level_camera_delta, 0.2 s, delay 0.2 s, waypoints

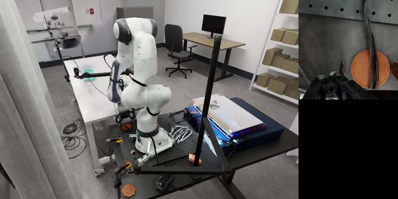R -158 822 1010, 12 96 -24, -89 0 -45, 79. Camera 836, 0 51 86, 100 0 0

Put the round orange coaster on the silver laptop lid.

R500508500499500500501
